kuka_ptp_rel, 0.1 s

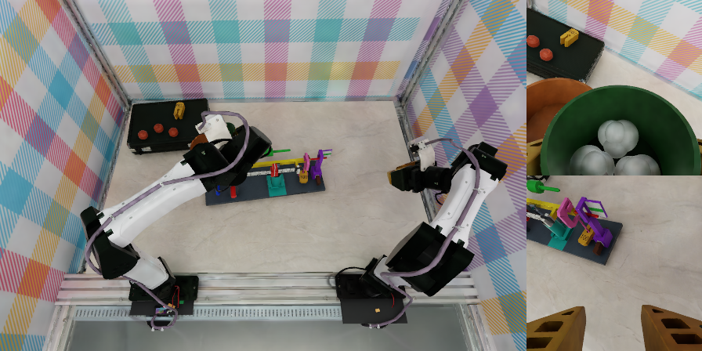R joints -41 77 74 -82 -50 -64, 256 -355 241, 54 54 -64, 51 -82 -25, 36. L joints -54 87 92 -59 -54 -68, 318 105 318, 85 20 -49, 38 -88 29, 75. Camera -163 1 960, 50 1 -87, -1 -100 -1

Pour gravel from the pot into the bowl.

L: PTP_REL {A1 -0.23, A2 0.47, A3 0.16, A4 -0.21, A5 -0.11, A6 -0.81}
L: GRIP(35.2)
